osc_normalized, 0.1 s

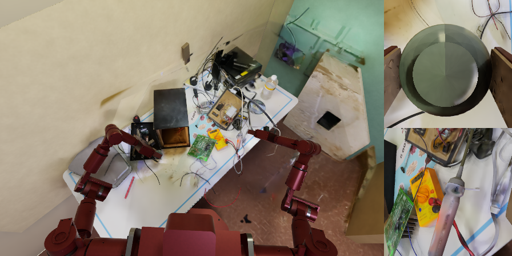R 580 -325 177, 54 53 -65, 6 -80 -60, 69. L 460 203 136, -7 -63 -78, -66 -56 51, 49. Camera 43 -8 1198, 48 2 -88, 4 -100 0

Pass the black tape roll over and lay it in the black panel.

[0.092, -0.118, -0.047, -0.034, 0.155, -0.070, -0.83, 0.042, 0.071, -0.073, 0.159, -0.115, -0.074, 0.87]
